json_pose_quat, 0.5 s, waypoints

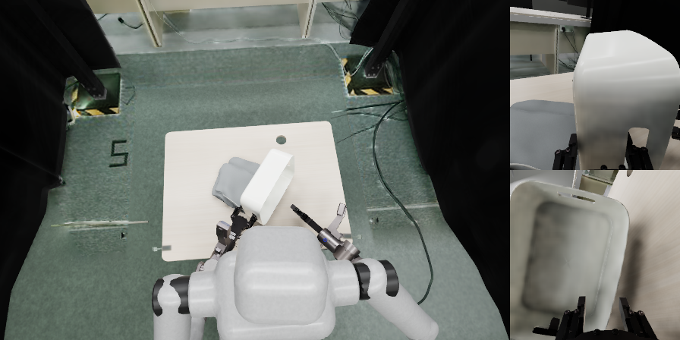R 278 -141 89, 75 64 -17, 1 -27 -96, 42. L 280 47 132, 81 -56 -14, -54 -82 18, 55. Camera 22 39 1296, 34 -2 -94, -7 -100 0
{"right": {"position": [0.278, -0.141, 0.089], "rotation": [0.554, -0.726, 0.245, -0.326], "gripper": 0.042}, "left": {"position": [0.280, 0.047, 0.132], "rotation": [0.254, 0.737, -0.157, 0.606], "gripper": 0.055}}

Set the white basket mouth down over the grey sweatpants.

{"right": {"position": [0.255, -0.161, 0.104], "rotation": [0.545, -0.733, 0.240, -0.329]}, "left": {"position": [0.286, 0.052, 0.154], "rotation": [0.134, 0.725, -0.252, 0.627], "gripper": 0.015}}
